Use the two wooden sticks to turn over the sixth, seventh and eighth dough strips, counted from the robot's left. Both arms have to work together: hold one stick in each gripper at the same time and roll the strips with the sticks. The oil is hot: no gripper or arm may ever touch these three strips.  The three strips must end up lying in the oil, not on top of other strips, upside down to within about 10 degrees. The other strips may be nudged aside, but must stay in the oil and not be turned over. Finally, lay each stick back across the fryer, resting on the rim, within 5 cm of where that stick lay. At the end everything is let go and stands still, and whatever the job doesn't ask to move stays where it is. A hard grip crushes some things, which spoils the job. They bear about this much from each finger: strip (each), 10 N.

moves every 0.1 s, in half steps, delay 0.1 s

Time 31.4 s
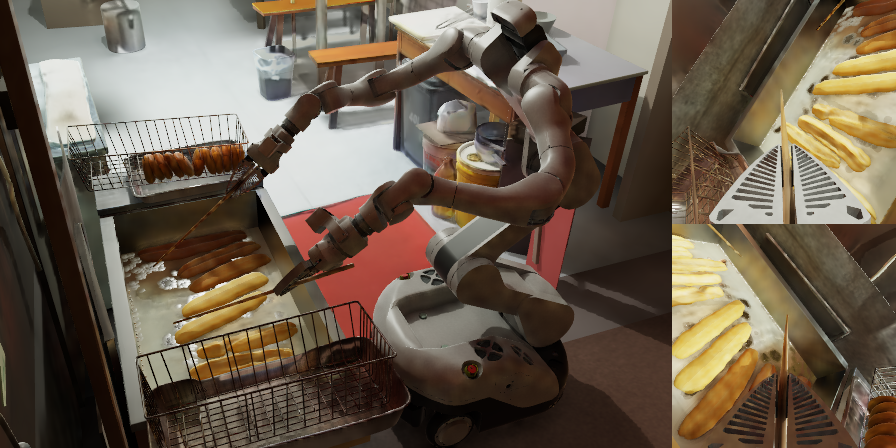C534 R425760682430561462428444542012e544726765 L467758568423562484533561572012e615691576 E500533

R477544524468538508490 L482546466514470526490
R472540524468536508490 L481546470514470526490
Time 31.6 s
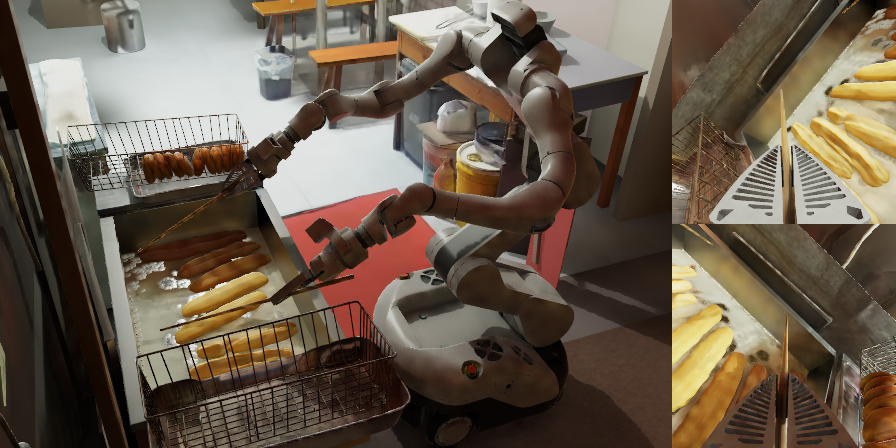C534 R421763687423554466438447558012e550733761 L465761563419554477518560578012e616697578 E500533

R471538522466536507490 L479542469515470529490
R469534523465538509490 L478542471515470529490
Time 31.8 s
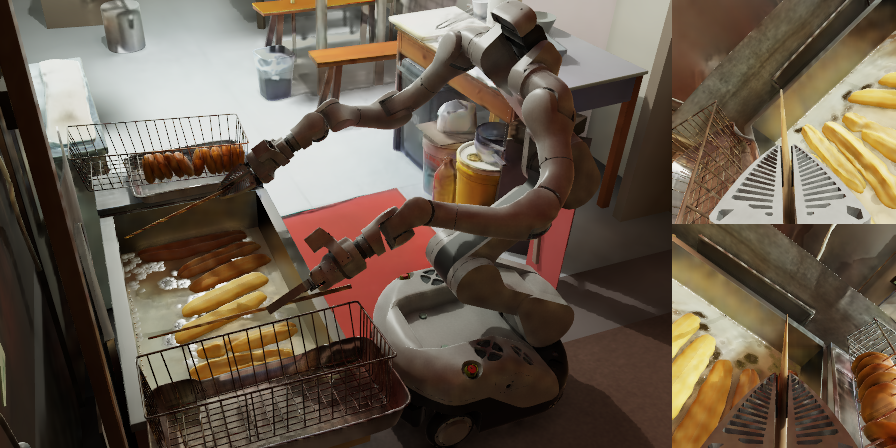C534 R417765690416547471449453572012e557738755 L462763559417546470503558581012e616704580 E500533

R469532521467538509490 L478550467515472529490
R467532522466538511490 L477552464515472529490
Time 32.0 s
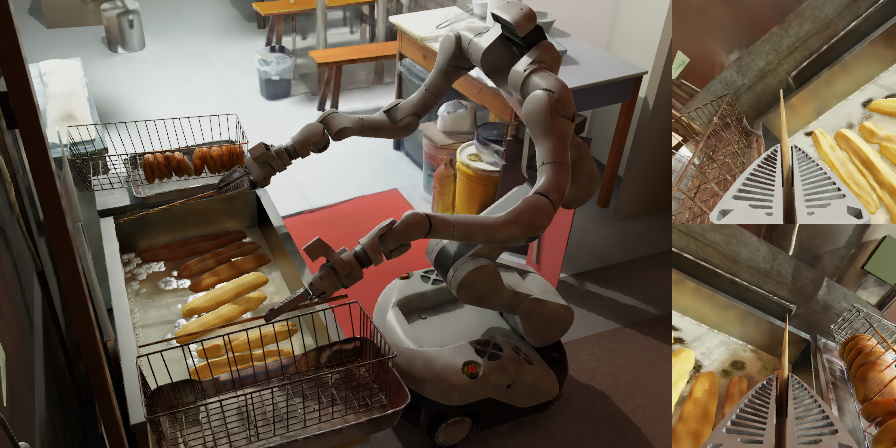C534 R412767694411540479462460584012e561741748 L460766554416538462487554583012e615711584 E500533

R470552519474526508490 L484564469508482518490
R476576515484514503490 L488574479504492508490e469534538
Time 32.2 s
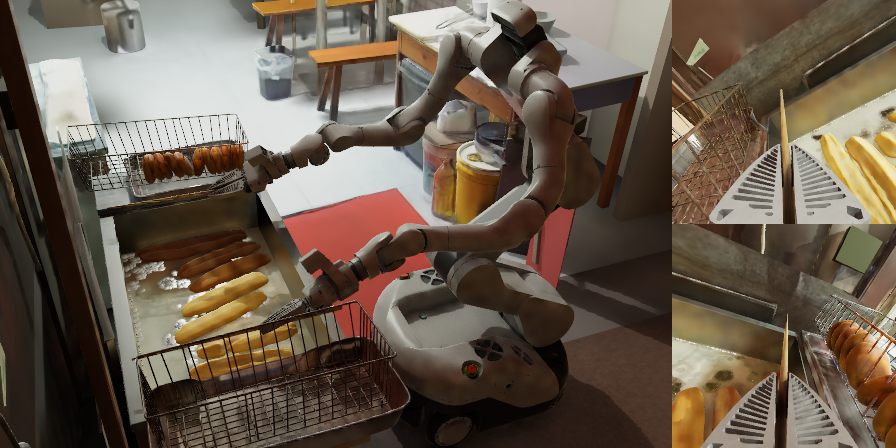C534 R408770697407535486474469591012e564742741 L458772550416533456475549584012e612717589 E500533

R481568517496506501490 L494562481e475522527
R485550512 L495548490
